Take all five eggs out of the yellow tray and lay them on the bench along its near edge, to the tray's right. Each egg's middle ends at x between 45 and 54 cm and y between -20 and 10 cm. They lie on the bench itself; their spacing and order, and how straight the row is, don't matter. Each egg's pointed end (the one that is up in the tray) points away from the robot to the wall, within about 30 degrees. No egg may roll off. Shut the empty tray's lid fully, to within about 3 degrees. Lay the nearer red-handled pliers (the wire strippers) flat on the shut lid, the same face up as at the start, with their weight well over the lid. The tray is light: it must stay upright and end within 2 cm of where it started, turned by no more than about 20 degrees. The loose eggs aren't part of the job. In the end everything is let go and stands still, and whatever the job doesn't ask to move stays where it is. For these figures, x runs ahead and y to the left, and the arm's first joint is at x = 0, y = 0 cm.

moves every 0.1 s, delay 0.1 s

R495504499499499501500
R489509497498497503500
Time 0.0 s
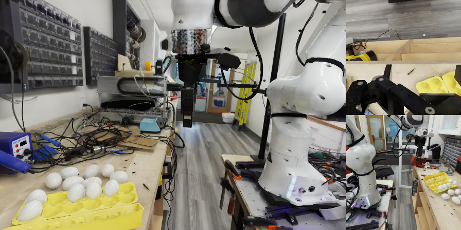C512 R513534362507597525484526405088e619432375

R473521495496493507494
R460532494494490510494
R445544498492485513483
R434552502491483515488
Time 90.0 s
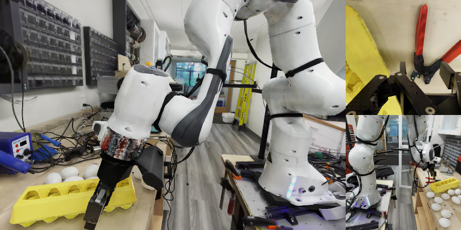C512 R461586332466594501503502400052e552447370

R496545497
R494534496
R492521496
R492509496
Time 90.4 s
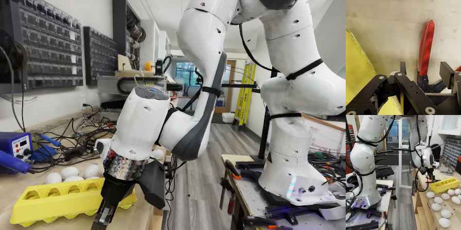C512 R462597332468595501503502400052e547452367

R492501497
R493499497
R495499498
R497501498499500501460
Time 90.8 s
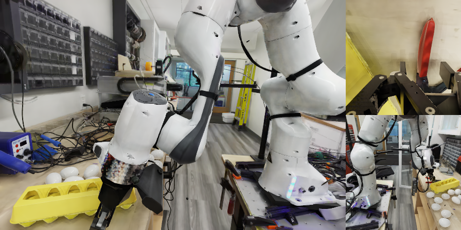C512 R460597331466594500503501400052e546453366

R498502499499500500460
R499502499500500500460
R499502499500500500463
R500501500500500500473
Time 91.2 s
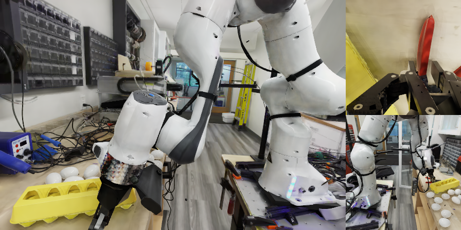C512 R460597331466594500503501400018e546453366

R500500500500500500484
R501500500500500500489
R501500500500500500489
R501492500500500500489
R501484500
R501467500
R501450501
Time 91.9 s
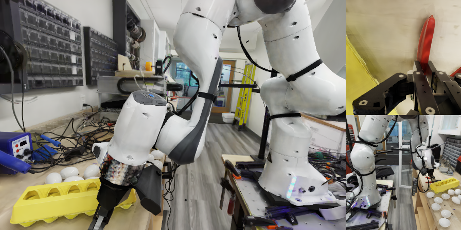C512 R459597330466594499503500400013e547452367

R500436508501498500490
R501429516502496499490
R500437530503491499490
R498449541503486498490
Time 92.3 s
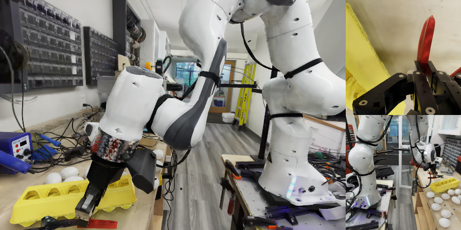C512 R454580330464593497504498400013e551447373

R492468555504481498490
R486483563503477498490
R481496565503474498490
R478502563502472498490
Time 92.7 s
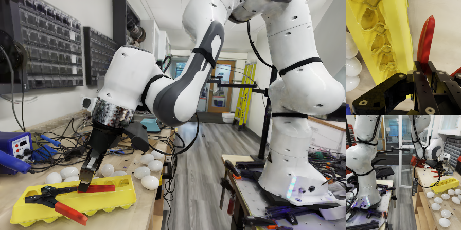C512 R448572347465593492523501403013e554444384

R478509552501472498490
R477512541500473498490
R481514524499476498490
R485514512498479498490
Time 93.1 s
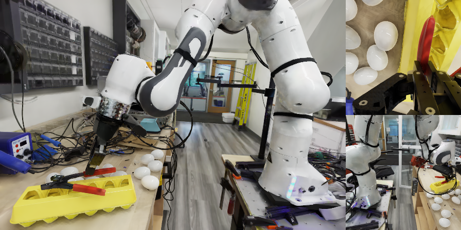C512 R442576365468594487546503411013e551448397

R491511501498485498490
R495507495498490498490
R498502494499493499490
R501499494500495499490
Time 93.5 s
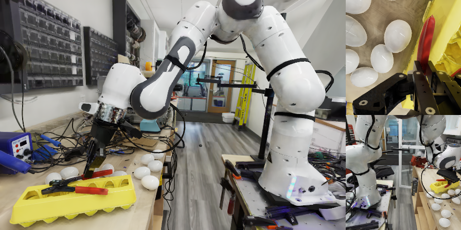C512 R439580366469594482554502416012e547453403

R503499495500496498490
R504499496500496498490
R504499496500496498490
R504499496500496498490
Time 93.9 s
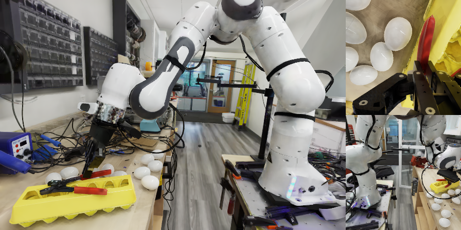C512 R439580366470594482555502417012e547453404

R504500497499497498490
R503500498
hold
hold
